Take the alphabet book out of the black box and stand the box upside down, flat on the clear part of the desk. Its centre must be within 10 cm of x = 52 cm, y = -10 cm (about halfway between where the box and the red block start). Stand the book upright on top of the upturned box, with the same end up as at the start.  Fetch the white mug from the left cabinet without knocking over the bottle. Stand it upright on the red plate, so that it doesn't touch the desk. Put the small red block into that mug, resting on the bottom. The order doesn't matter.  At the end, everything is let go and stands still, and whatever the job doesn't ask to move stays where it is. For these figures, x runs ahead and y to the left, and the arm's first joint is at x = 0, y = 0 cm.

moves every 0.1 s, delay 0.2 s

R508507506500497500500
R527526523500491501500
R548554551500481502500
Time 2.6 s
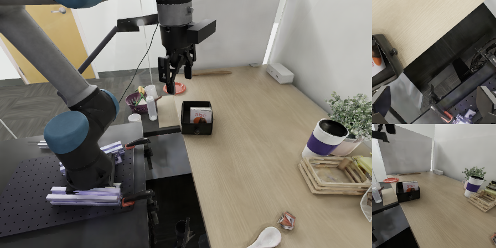C542 R495568365505600500451503413085

R561586584499472503500
R551578576499476503500
R543595596499473504500
R526573573499480503500
R517580581499479503500
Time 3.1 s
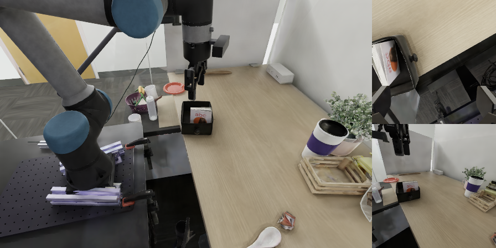C542 R510586382503600501470501405085

R508570570499482503500
R503554552499487502500
R499537534499491502500
R498522519500495501500
R497512509
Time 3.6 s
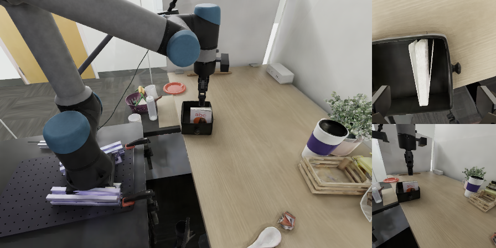C542 R515605403501600500488500401085

R498507504
R498505502
R498503501
R498502500
hold
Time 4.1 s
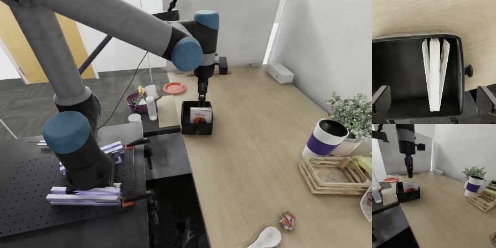C542 R515608405500600500490500400085

hold
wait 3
R501510500
R501534499
R499557499
R498563499
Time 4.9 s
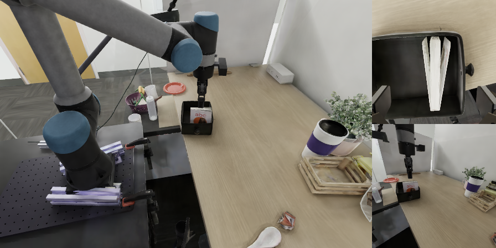C542 R514610405500600500491500400085

R498550499
R498534499
R499519499
R499510499
R500505499
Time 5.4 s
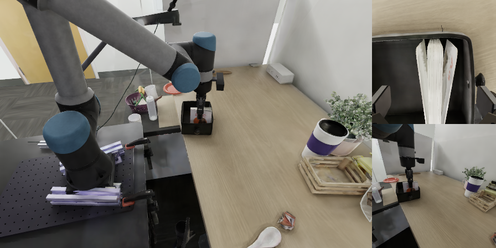C542 R514624405500600500491500400085

R500502499
hold
hold
hold
hold
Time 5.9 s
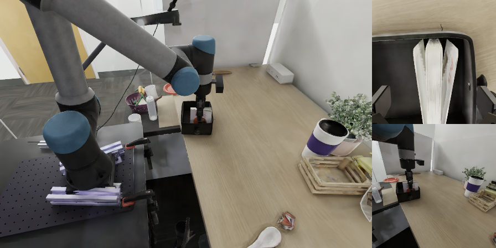C542 R514626405500600500491500400085

R500500500500500500460
R500500500500500500460
R500499500500500500460
hold
R500499500500500500460
R500499500500500500460
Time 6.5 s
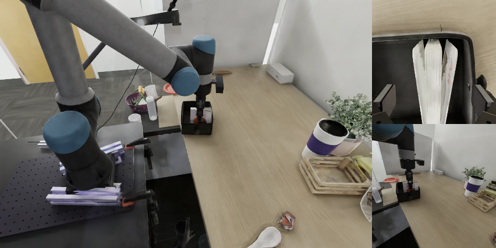C542 R514626405500600500490500400060

R501499500500500500460
R501499500500500500460
R501499500500500500460
R501499500500500500472
R501499501500500500487
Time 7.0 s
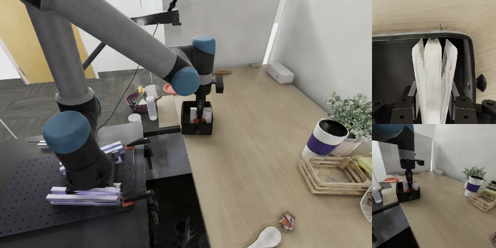C542 R514626405500600500490500400013

R500499501500500500487
R500500500500500500487
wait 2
R500494500
R500488500
R500482500
R500478500
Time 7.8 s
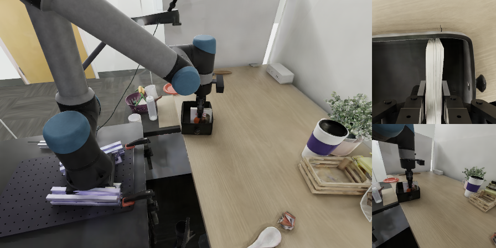C542 R514625405500600500490500400013

R500476500
R500475500
R500475500
R500475500
R500480500
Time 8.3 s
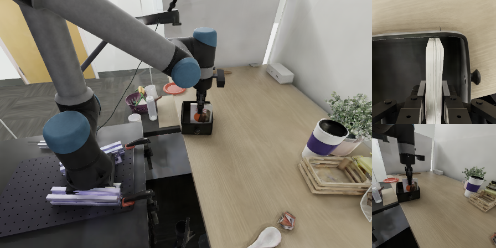C542 R514618405499600500490500400013

R502480500500498500490
R504480500500497500490
R506478500500496500490
R506479499500495499490
R510481498500493499490
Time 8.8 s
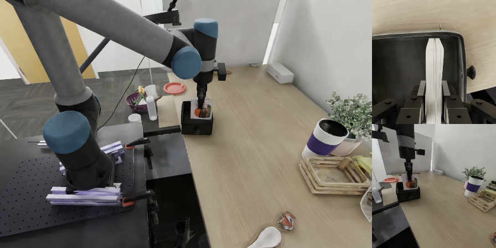C542 R514612405499600500492500400013

R513483498500490499490
R516484497500488500490
R514487498500490500490
R516491497500488500490
R518494497500487500490
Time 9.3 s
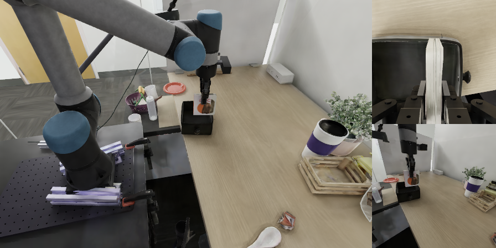C542 R518607405500600500501500400013

R521496496500485500490
R522498496500484500490
R523499496500483500490
R524500496500483500490
R525500496500482500490
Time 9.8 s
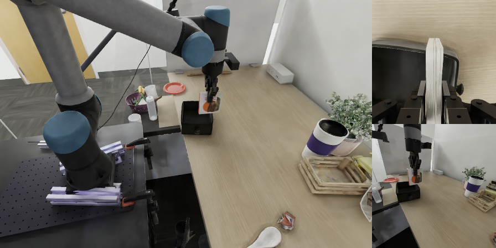C542 R523605404500600500516500401013

R524501496500483500490
R524501496500483500490
R524501496500483501490
R524501496500482501490
R524501497500483501490
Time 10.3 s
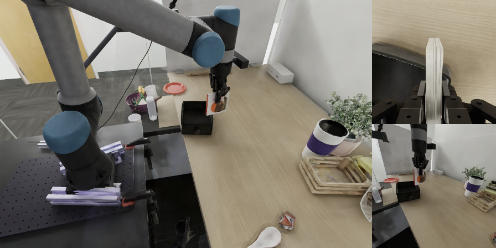C542 R531605403500600500533500406013

R524501497500483500490
R524501497500483500490
R524501496500482500490
R524501496500483500490
R524501496500482500490
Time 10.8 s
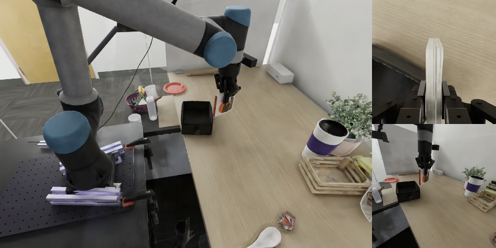C542 R538605402500600500550500413013

R524502496500482500490
R524502496500482500490
R524502496500483500490
R524502496499483500490
R524501496499483501490
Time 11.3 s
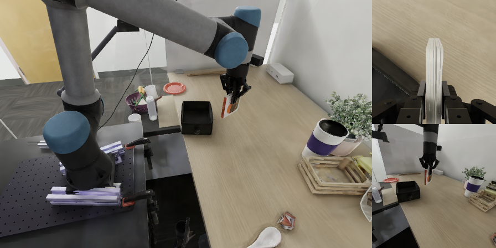C542 R545605401500600500565500424013

R524501496500482501490
R523501496500483501490
R524501496500483500490
R524502496500483500490
R524502496500482500490
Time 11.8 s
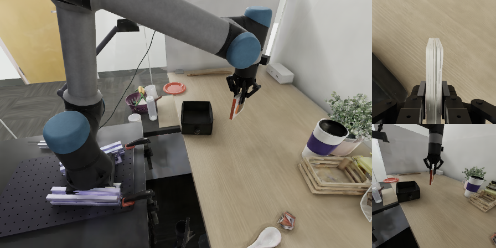C542 R552604400500600500578500437013

R524502496500483500490
R524502496500482500490
R524502496500482500490
R524501496500482500490
R524501496500483501490
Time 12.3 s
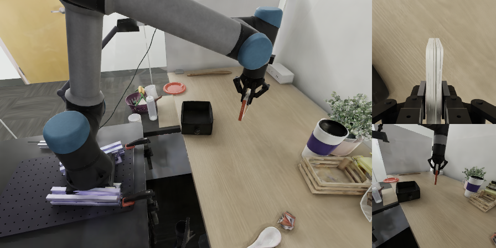C542 R559605399500600500588500452013

R524501496500483501490
R524502496500483501490
R524502496500482500490
R523502496500483500490
R524502496500483500490
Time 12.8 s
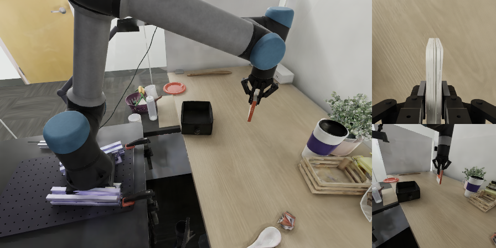C542 R566604398500600500595500469013

R524502496500483500490
R524502496500482500490
R523502496500483500490
R523504496500483501490
R523506496500483501490
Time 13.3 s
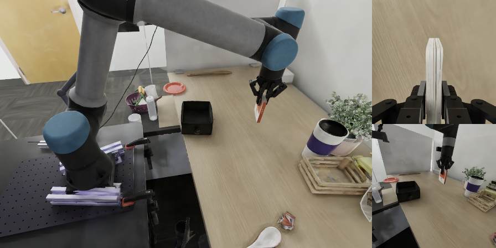C542 R573604397500600500599500487013

R524507496500483501490
R524508496500483500490
R518507497500487500490
R516510497500488500490
R515513497500489500490
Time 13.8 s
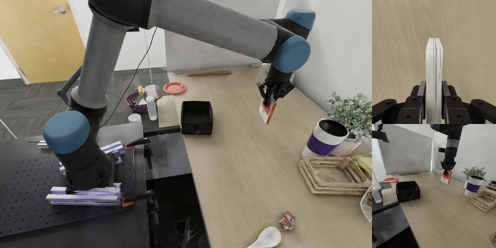C542 R580606396500600500600500505013

R515516497500489500490
R514516497500490500490
R512518498500492500490
R510521498500493500490
R508523498500495500490
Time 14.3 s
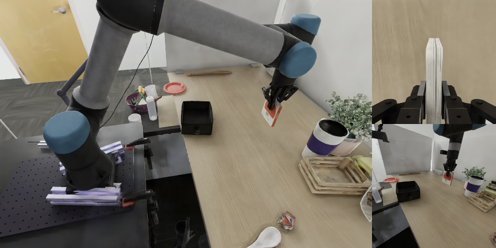C542 R584609395500600500599500516013

R507524498500496500490
R505523498500497501490
R503522499
R502521499
R501520499
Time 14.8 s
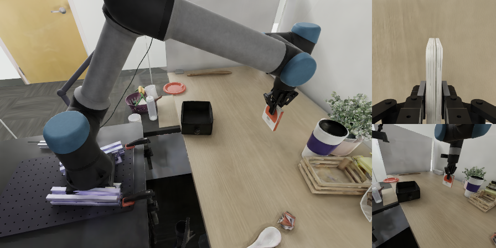C542 R587615395500600500598500520013

R500520499
R499519499
R499517499
R499516499
R499515499
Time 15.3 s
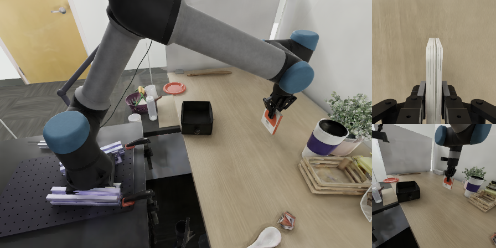C542 R587620395500600500598500521013

R499514499
R499513499
R499512499
R499511500
R499510500
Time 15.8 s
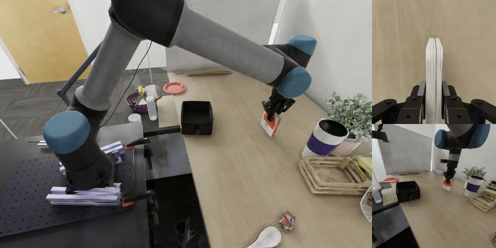C542 R587623395500600500598500521013

R499509500
R499509500
R499508500
R499508500
R499508500
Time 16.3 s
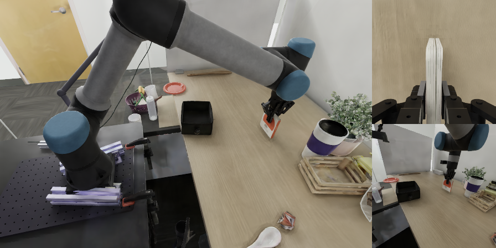C542 R587625395500600500598500521013

R499508500
R499508500
R499508500
R499508500
R499508500
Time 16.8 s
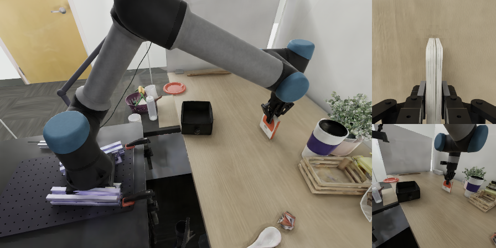C542 R587626395500600500598500521013

R499508500
R499507500
R499506500
R499505499
R498505499
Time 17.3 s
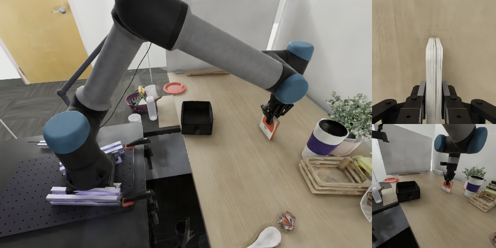C542 R587627395500600500598500521013

R498504500
R499503500
R499502500
R499502499
R499502499
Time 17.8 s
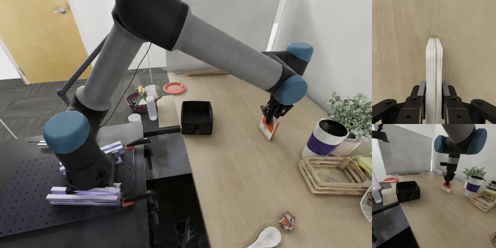C542 R587628395500600500598500521013

R499502499
R499502499
R499502499
R499502499
R499502499
R499502499
R499502499500500500530
R499502499500500500530
R499502499500500500530
R499501499500500500530
R499501499500500500526
R499500500500500500511
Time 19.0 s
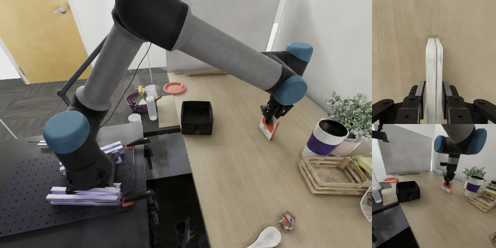C542 R587628395500600500598500521032

R500494500
R500487500
R500481500
R501475500
R501472500
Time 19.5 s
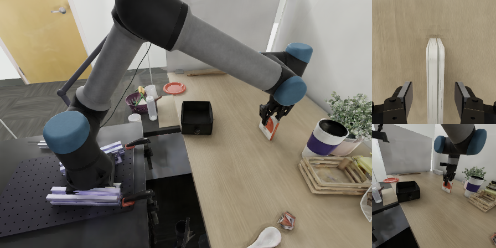C542 R586628395500600500598500521043

R502470500
R502470500
R502469500
R502474500
R502474500
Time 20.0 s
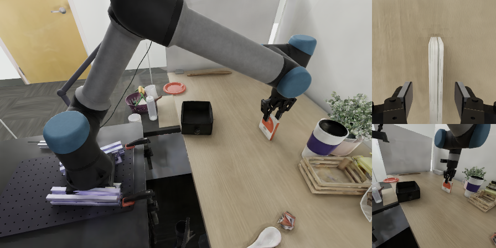C542 R586621395499600500598501521043

R501473500
R501472500
R501470500
R501470500
R502469501
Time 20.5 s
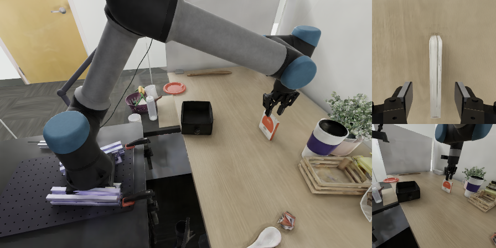C542 R586615395499600500598501521043

R502469501
R502469501
R501474501
R501479501
R501484501
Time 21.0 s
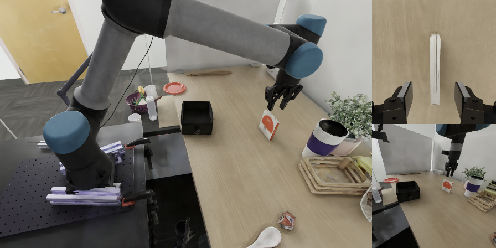C542 R587607395499600500598501521043

R501488501
R501491501
R501492501
R501493501
R501494500
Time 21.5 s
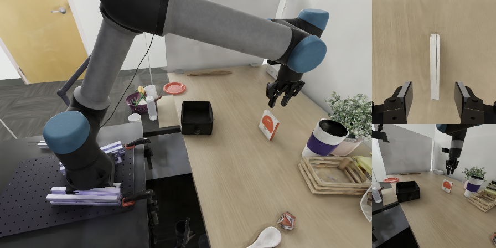C542 R587605395499600500598501521043

R500495500
R500497500
hold
hold
hold
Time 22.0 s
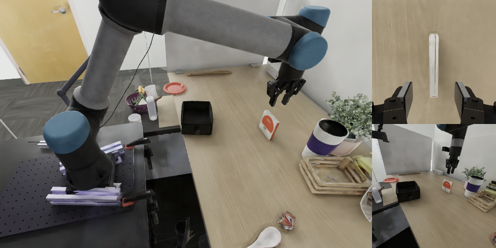C542 R587603395500600500598500521043

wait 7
R497505497501499502500
R487516488504499505500
R470531475509498510500
R450547461515497516500
R427558450523497520500
R406565446532498522500
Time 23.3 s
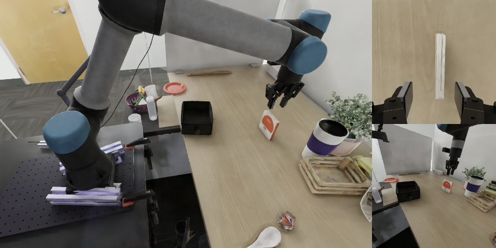C542 R583608391495600504597504522043

R422550458527499518500
R409548462533501516500
R400543470538505514500
R388540477545509511500
R382533487550514508500
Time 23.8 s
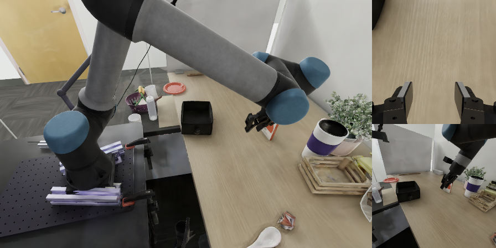C542 R557625377475591533595517527043

R386522498552519503500
R397511508550523498500
R413502515545526494500
R431496518538526492500
R448493517530524491500
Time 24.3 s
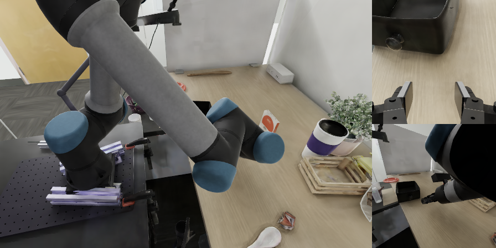C542 R523634375479560577598510518043

R465493513521519493500
R479494509513513495500
R489496505507508497500
R495497502503504498500
R498498501
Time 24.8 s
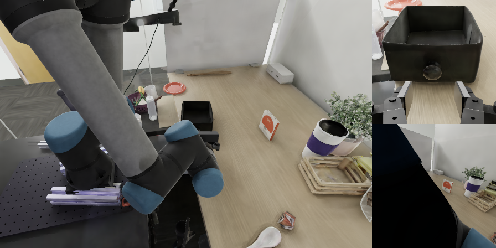C542 R510633379500539592600501499043

hold
hold
hold
hold
hold
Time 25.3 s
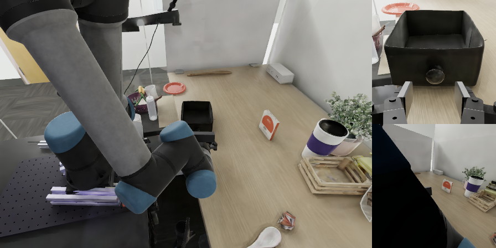C542 R510632379502538593600500498043

hold
R501506511
R502515533
R502518544
R501516540
R500511529
R499507518
R499504510
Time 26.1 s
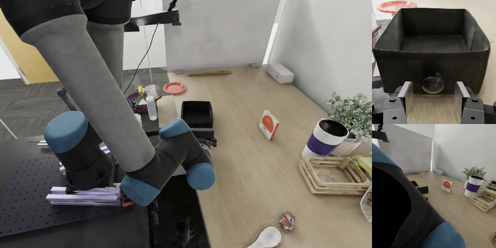C542 R511636388503538592600499497043

R499503505
R499502503
R499501502
hold
hold
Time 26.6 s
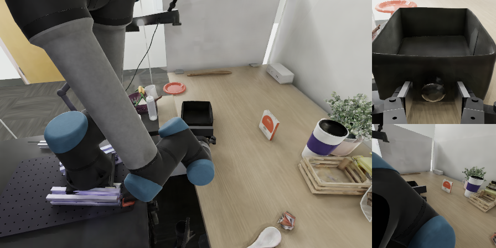C542 R511637390502538592600499498043

hold
hold
hold
R500500499500501500460
R500500499500501500460
R500500499500501500460
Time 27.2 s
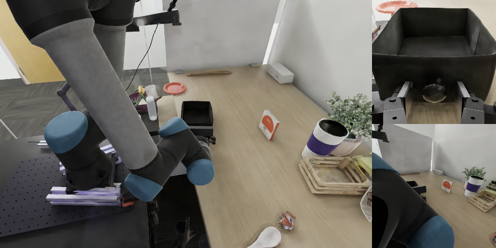C542 R510637391502538593600500498043

hold
R501499499500500500466
R501499500500500500478
R501499500500500500478
R501499500500500500478
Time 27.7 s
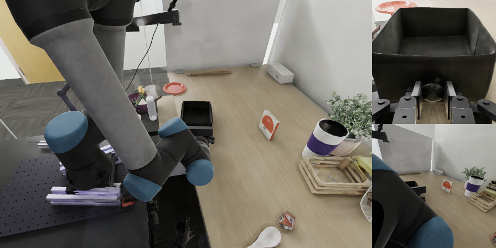C542 R510637391503538593600500497022

R502494499498500500490
R503488497496499500490
R503483496494499500490
R503480496493498500490
R503480496493498500490
R503480496492498500490
R504480495491498500490
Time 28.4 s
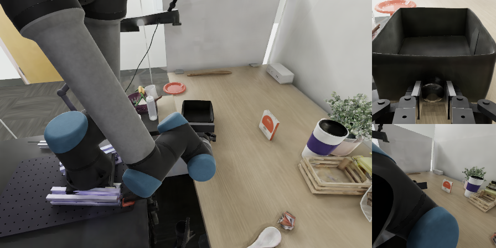C542 R511632389502542591600500498022

R504479494490498500490
R505479493489498500490
R505478493488498500490
R505479493488498500490
R505479493488497500490
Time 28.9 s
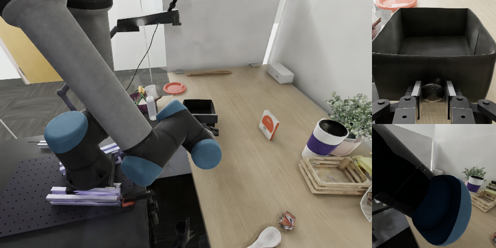C542 R513626388501551586600500499022

R506479493487497500490
R506479492487497500490
R506479492486497500490
R506480492487497500490
R507480492486497500490
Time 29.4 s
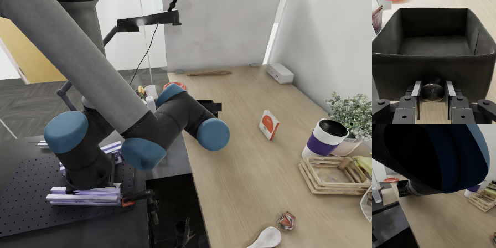C542 R515620385498562579600500502022

R507480491485497499490
R507480490485497499490
R508480490484497499490
R506483492487498499490
R507483491486498499490
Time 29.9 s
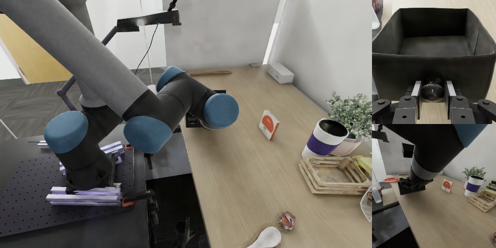C542 R517614382497573568600500505022

R507483491486498499490
R508482490484497499490
R508482490484497499490
R509482489483497498490
R510481488482496498490
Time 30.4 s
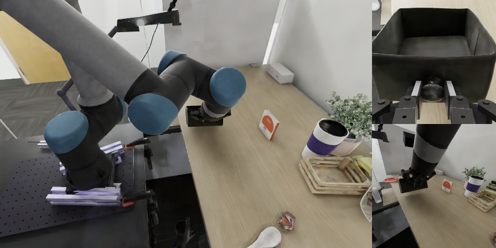C542 R519609379496582557600500507022

R510481488481496498490
R509483489483497498490
R510483488482497498490
R510484488481497498490
R511483487480496497490
